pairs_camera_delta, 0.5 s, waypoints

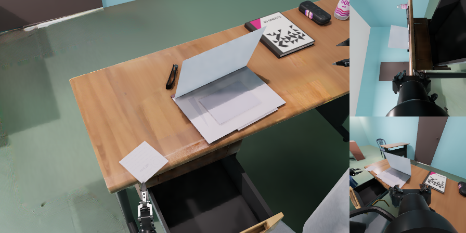R 491 -189 975, -74 8 67, 41 -73 54, 88. L -87 201 907, -12 -78 61, 0 61 79, 29. Camera 846, 0 -62 -79

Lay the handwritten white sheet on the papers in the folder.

L: position x=-4 y=-16 z=+17 rotation rx=+0.0 ry=+1.0 rz=+1.0 grip=+1
